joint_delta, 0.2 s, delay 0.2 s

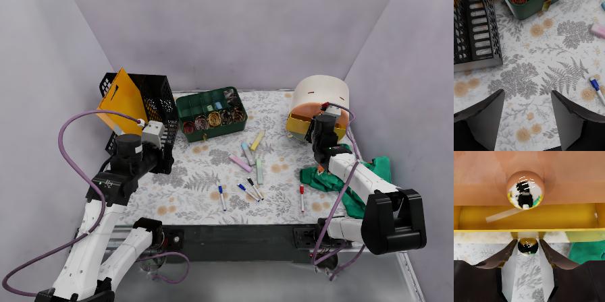R joints 7 75 42 4 22 13, 383 -317 143, 85 -28 -44, -32 -95 -1, 25. L joints -12 43 53 -46 3 2, 228 250 221, 78 -21 -59, -26 -97 0, 58. Camera -129 24 849, 52 2 -86, 0 -100 -2

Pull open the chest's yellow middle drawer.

R580344416394588550493 L500500500500500500499
